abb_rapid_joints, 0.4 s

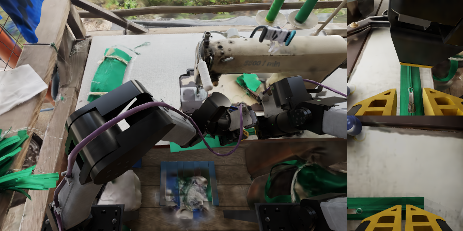R joints 11 83 36 -28 2 5, 259 -246 16, 27 2 -96, 9 -100 1, 0. L joints -53 128 65 33 28 15, 256 -187 24, 8 -89 -45, -100 -9 0, 21. Camera 24 43 566, 47 0 -88, -1 -100 0
T_ROB_R: MoveAbsJ [10.8,82.6,36.3,-27.9,2.0,5.4], vmax, fine, tool0;
T_ROB_R: g_MoveTo 0.0;
T_ROB_L: MoveAbsJ [-53.5,128.1,64.6,33.4,27.8,15.1], vmax, fine, tool0;
T_ROB_L: g_MoveTo 20.9;

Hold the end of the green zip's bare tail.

T_ROB_R: MoveAbsJ [10.4,83.4,36.2,-28.9,1.7,5.1], vmax, fine, tool0;
T_ROB_L: MoveAbsJ [-53.6,129.0,64.0,34.4,27.3,14.6], vmax, fine, tool0;
T_ROB_L: g_MoveTo 20.2;
